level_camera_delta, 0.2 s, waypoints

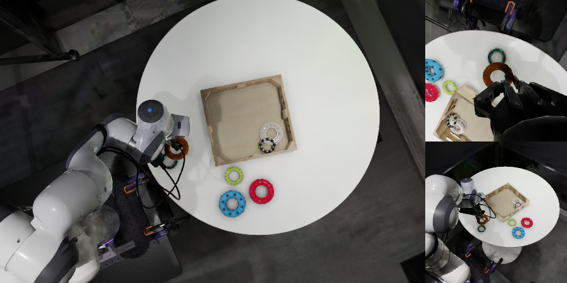R -153 1326 92, 2 99 -16, -70 13 70, 20. Camera 1387, 0 100 7, 100 0 0

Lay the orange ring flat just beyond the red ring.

R543478487501501499480
